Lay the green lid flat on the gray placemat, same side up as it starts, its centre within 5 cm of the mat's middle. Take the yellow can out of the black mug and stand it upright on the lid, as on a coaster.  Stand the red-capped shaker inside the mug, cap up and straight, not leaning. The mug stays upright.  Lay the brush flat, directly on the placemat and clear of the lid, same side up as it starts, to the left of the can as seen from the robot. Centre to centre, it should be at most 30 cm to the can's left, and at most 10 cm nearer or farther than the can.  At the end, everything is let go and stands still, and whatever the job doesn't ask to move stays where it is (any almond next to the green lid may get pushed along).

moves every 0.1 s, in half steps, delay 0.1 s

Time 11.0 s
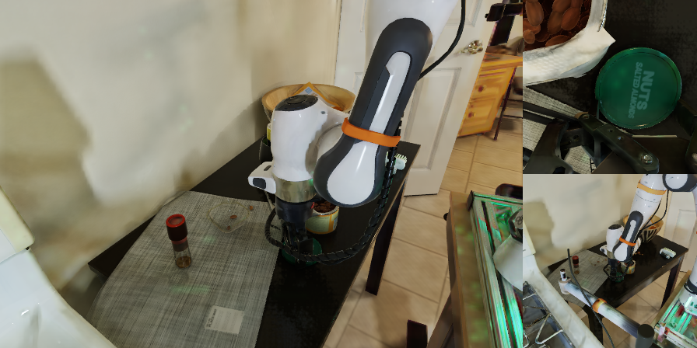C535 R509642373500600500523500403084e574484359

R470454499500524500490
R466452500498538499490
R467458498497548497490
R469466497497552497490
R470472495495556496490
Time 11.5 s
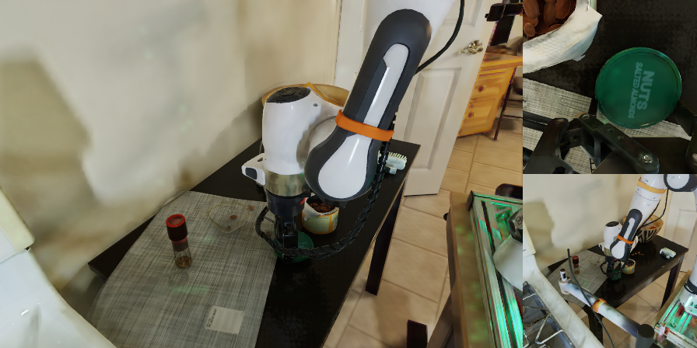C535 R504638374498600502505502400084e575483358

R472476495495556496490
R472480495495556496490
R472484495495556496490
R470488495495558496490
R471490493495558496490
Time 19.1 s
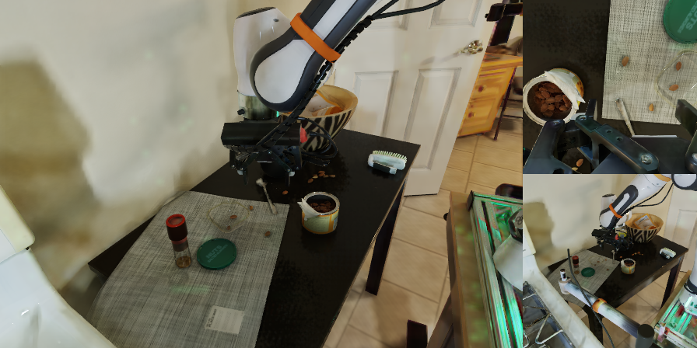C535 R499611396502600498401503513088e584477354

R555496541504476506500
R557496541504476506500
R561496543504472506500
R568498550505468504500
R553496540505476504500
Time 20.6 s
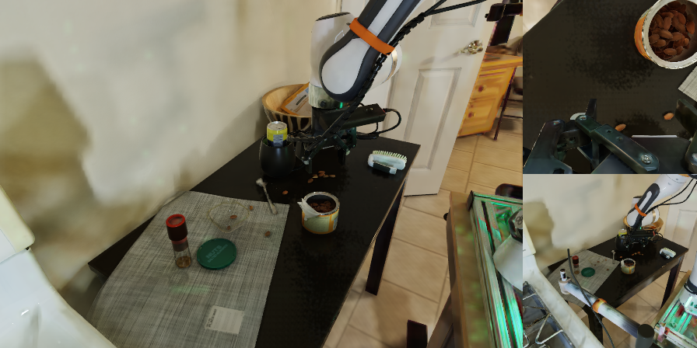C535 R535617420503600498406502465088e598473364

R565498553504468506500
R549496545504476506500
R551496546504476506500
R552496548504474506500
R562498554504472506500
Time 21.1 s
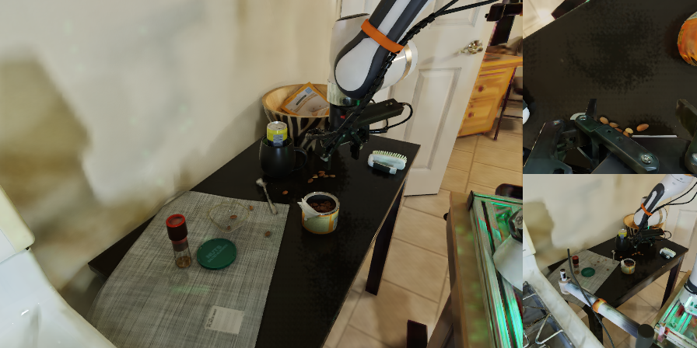C535 R546619427503600498412501452088e600472366

R546496546504480506500
R548498547504480506500
R549500549504478506500
R559502557506474507500
R548500549507482505500
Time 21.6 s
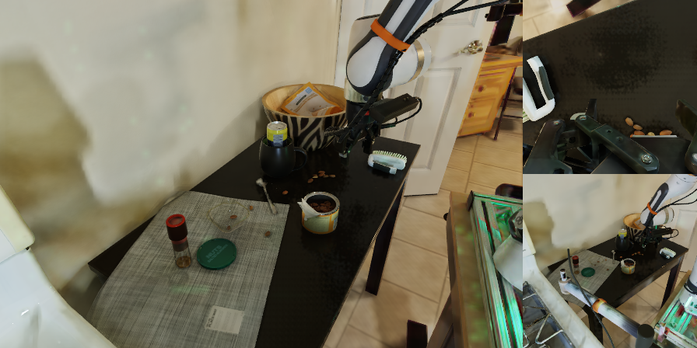C535 R558620435502600497421500439088e602472368

R551504552507482505500
R554506555506480502500
R563510565506476502500
R550508558506482500500
R553510562506484500500
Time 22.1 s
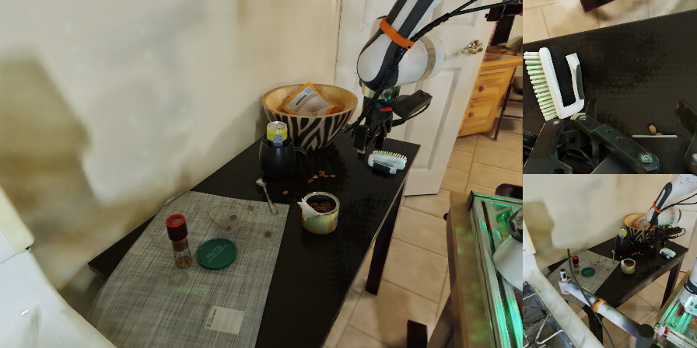C535 R571622443500600497430498428088e603473371

R552510565506484500500
R552510570509484499500
R548508568509486499500
R539512560507488498500
R526514553507492498500
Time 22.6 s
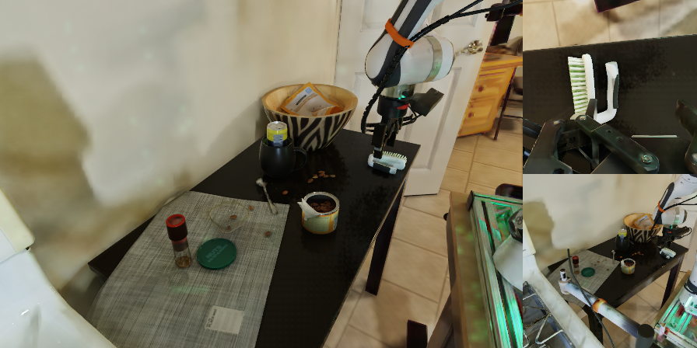C535 R581624449499600497437497423088e602474374

R520516548507494498500
R515516544508494497500
R512514541508496497500
R510512540507496498500
R510510540507498498500
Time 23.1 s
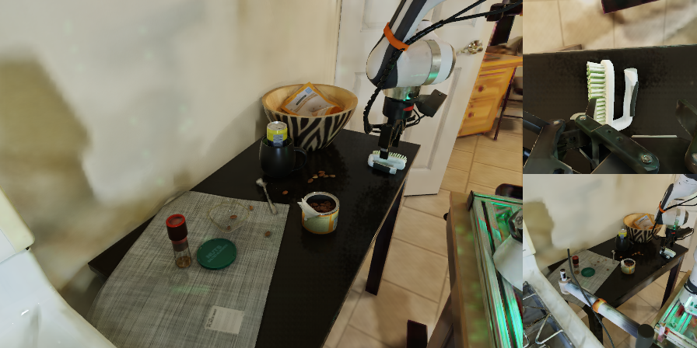C535 R585627452500600497439497421088e600476377

R510508540507498498500
R510506540507498498500
R505504536507498498500
R500502532507498498500
R497500529507500498500
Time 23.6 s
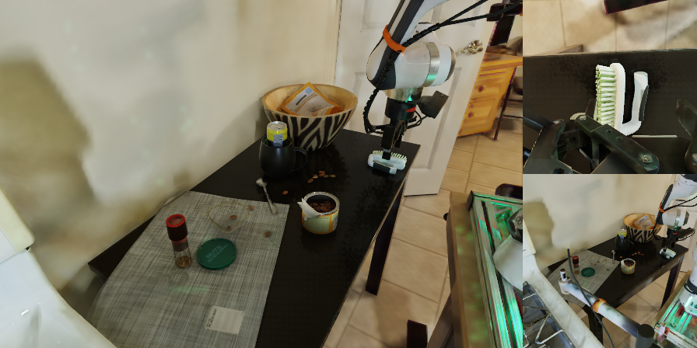C535 R588628454500600497440497420088e598477379

R495500528507500498500
R497500525505500498500
R498502516
R501502509
hold
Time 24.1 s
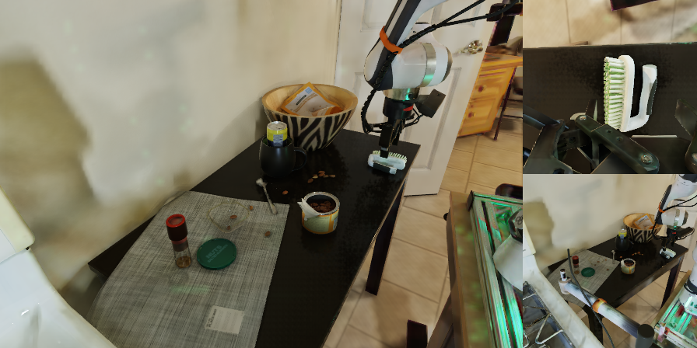C535 R587628457501600499441500419088e597478380

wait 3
R499498497
R499498497
R499498497
R499498497
R499498497
R499498497
R498514499
R498528499
R501538503
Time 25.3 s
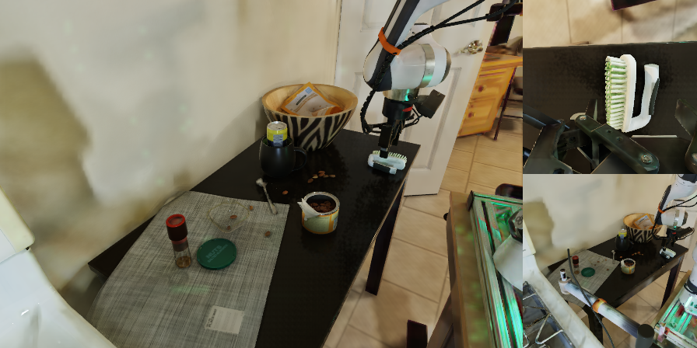C535 R586629457500600499439499420088e596478381

R505536504
R509536505
R505532508
R505528508
R505528508
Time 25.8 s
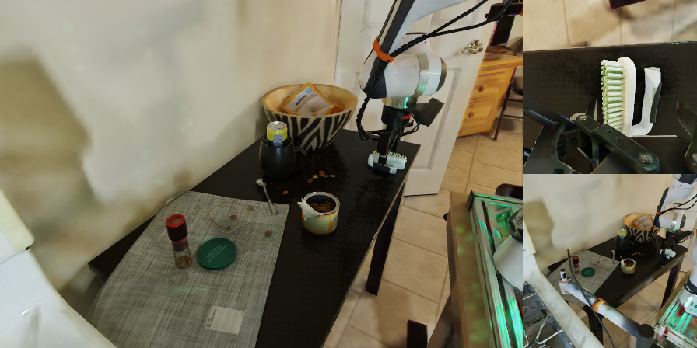C535 R587634457500600499439499421088e593481384

R505528508
R503528508
R503522508
R503516508
R503512508
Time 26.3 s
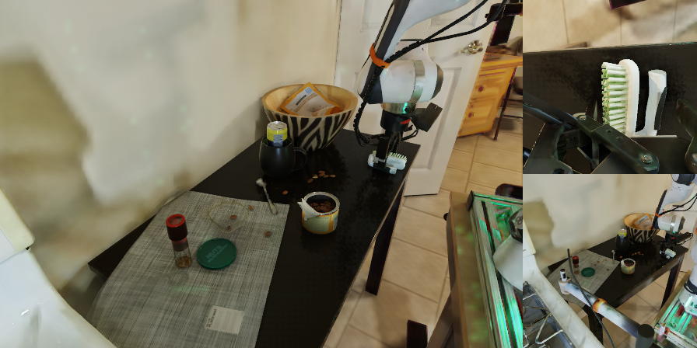C535 R587638457500600499439499421088e591483386

R503508508
R504506506
R503506503500498500460
R502504501500500500460
R500502500500500500460
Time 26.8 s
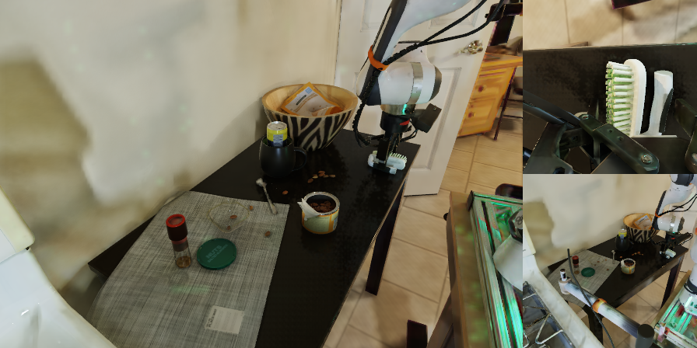C535 R587639458500600499440500420080e591484387

R500500500500500500465
R498498499502500501474
R499500497500500500478
R499500497500500500478
R501500496500502500478
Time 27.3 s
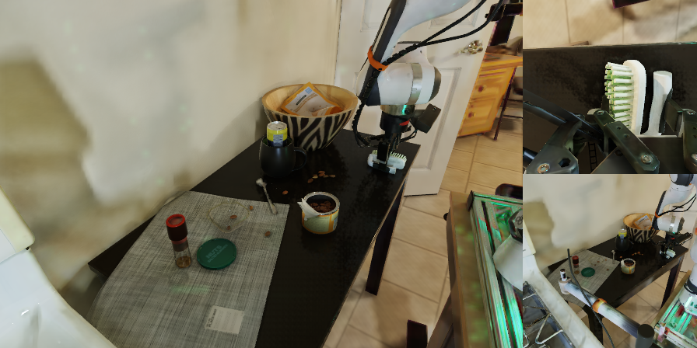C535 R587639458500600500440500420062e591484387

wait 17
R497468492
R492438488
R469408464
R439384442
R423392423500498506490
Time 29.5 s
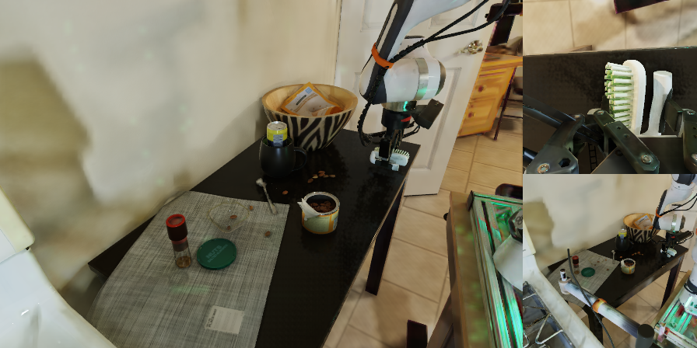C535 R587634456504600501439503421062e593481383

R420412413499498508490
R427430411497498507490
R451450438497500507490
R453456445
R452460447
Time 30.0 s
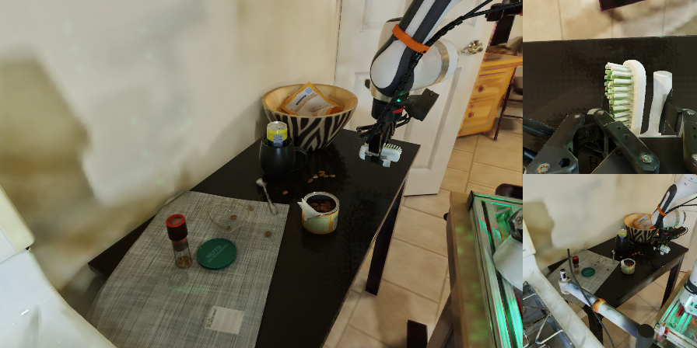C535 R574622441502600501440502420062e607472370

R444462440
R452466453
R449466450
R447466449500500500490
R440466440
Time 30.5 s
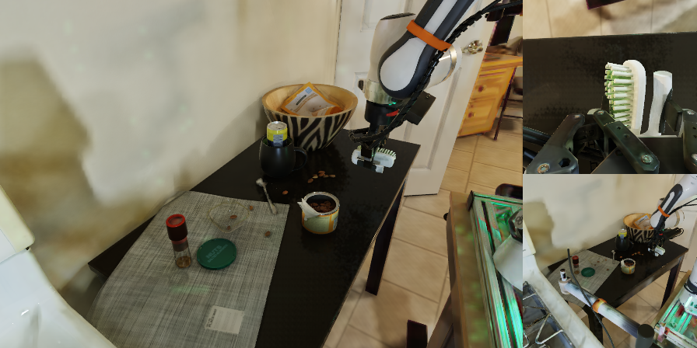C535 R566619431501600501440501420062e613470367

R451468455
R452468453
R450468453
R442468445501500498490
R452472458
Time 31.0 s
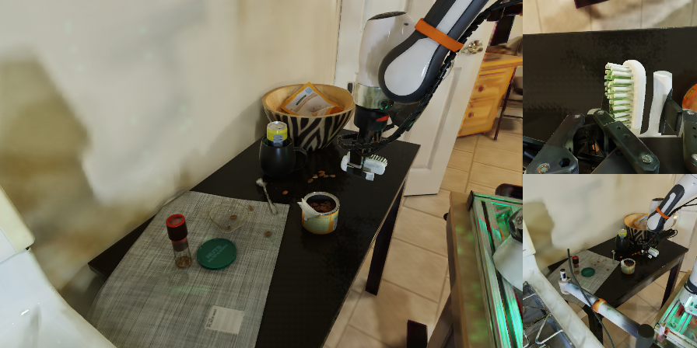C535 R555617418500600501439501420062e616469364

R450472457
R447474454
R439472446501498496490
R450474459
R444474461
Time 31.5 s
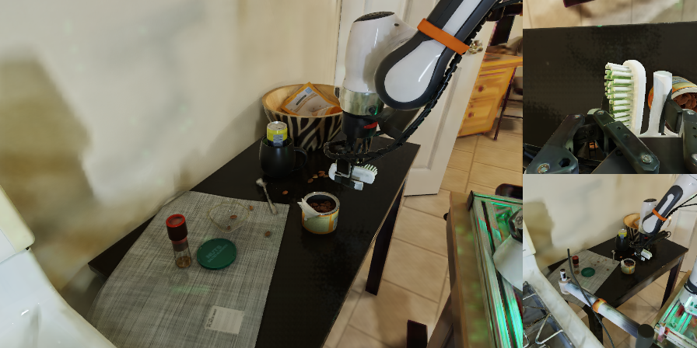C535 R545616406501600501440501420062e615469361

R438474461
R428474455501502496490
R438478465
R435482464
R431486462
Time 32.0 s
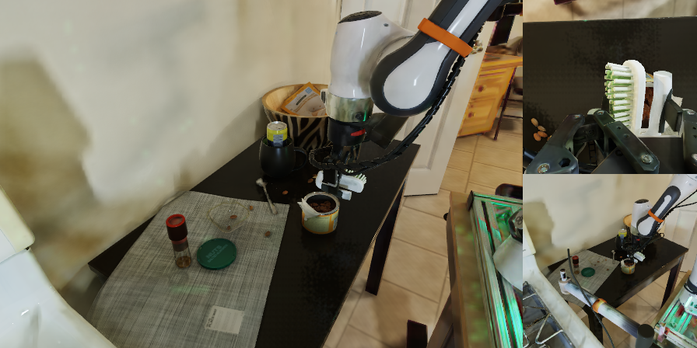C535 R536614396500600502440502420062e613469360

R421490456502502494490
R431492467502500494490
R428496465503500493490
R424496464501502492490
R413496458500502494490
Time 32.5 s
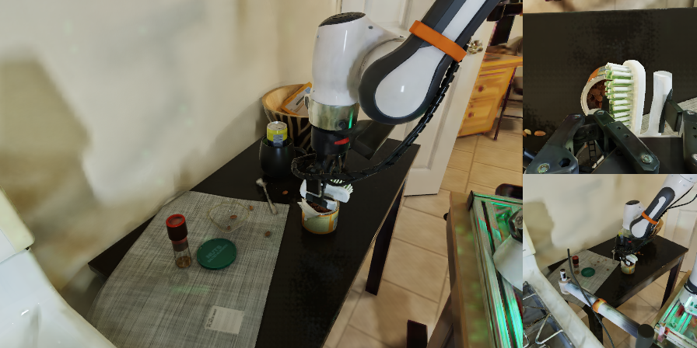C535 R526613387500600503441503420062e608469358

R426496469500502494490
R423500466502502494490
R419502464502502494490
R410502456500502494490
R425502466500502494490
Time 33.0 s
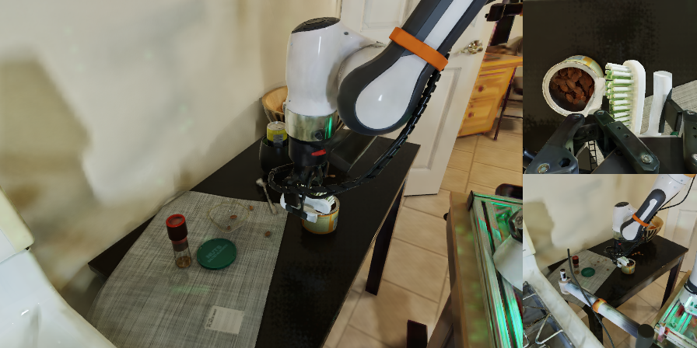C535 R515613379500600503440503420062e601471356

R421504465501502492490
R418506464503502493490
R407506457502500494490
R421504465
R419508464500500494490
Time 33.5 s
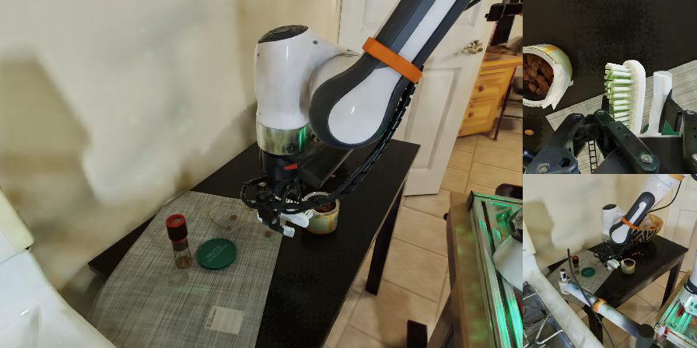C535 R502614369501600504441504420062e591474353

R416508463500502494490
R405508457500502494490
R419508466500502494490
R418512464500502494490
R414514462502502494490
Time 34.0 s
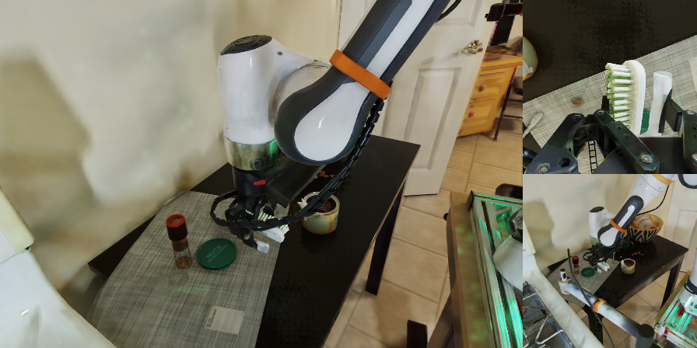C535 R491616363501600504440504420062e583478351

R408516455502502494490
R422514463502500494490
R420520462501500492490
R418526462501502492490
R409532458500502494490
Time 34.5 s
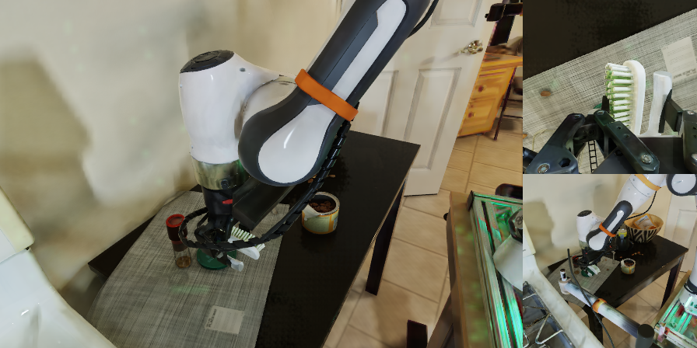C535 R479619355502600505441505420062e574484348

R423528466
R429542468
R434550470502502494490
R436554471502502494490
R441552475502500494490
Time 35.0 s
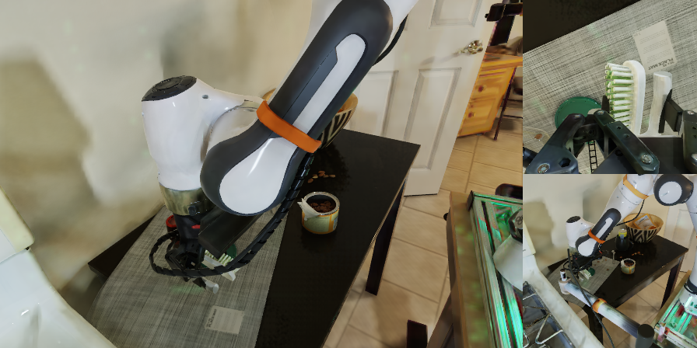C535 R468626348502600505440505420062e564492345

R453550482
R465544491
R474536494
R477530498
R478524496
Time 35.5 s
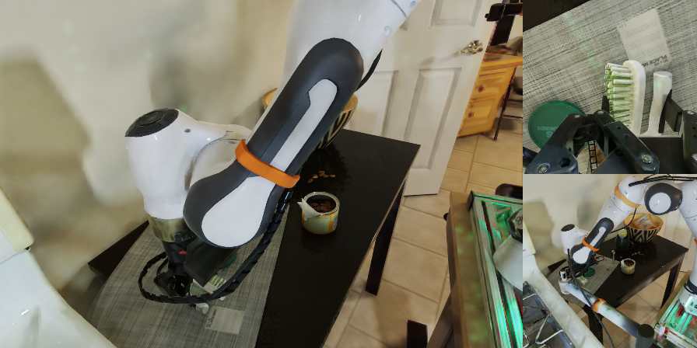C535 R464635346504600505441506420062e558499344

R480516496
R480516496
R482516497
R482520497
R482518497
